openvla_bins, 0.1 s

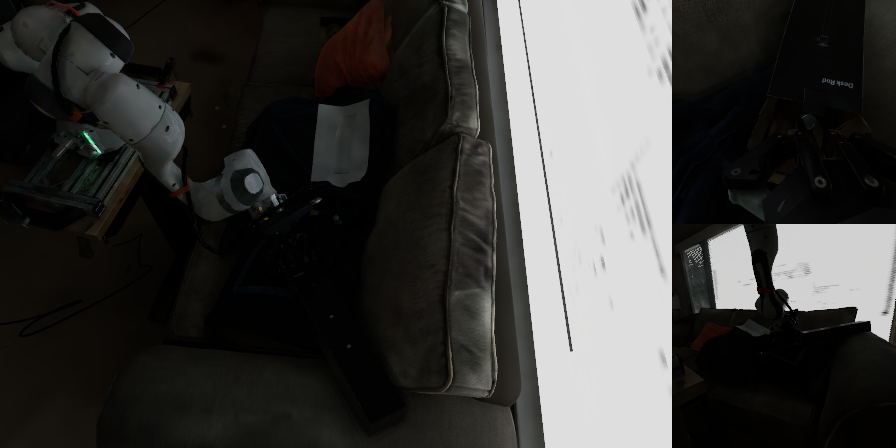R -97 127 1281, 43 87 23, -77 49 -41, 17. Camera 1269, 0 -54 -84

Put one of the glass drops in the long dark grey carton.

128 128 128 128 128 128 0
